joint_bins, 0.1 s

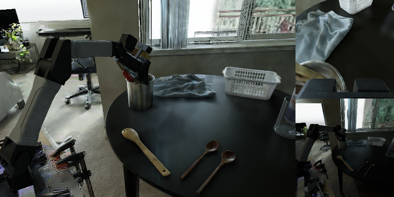R joints 13 129 118 -31 21 18, 583 90 154, 76 -18 -62, -24 -97 -1, 4. Camera 25 -575 518, 58 68 -46, 76 -65 -2

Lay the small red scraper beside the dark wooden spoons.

128 128 128 128 128 128 0
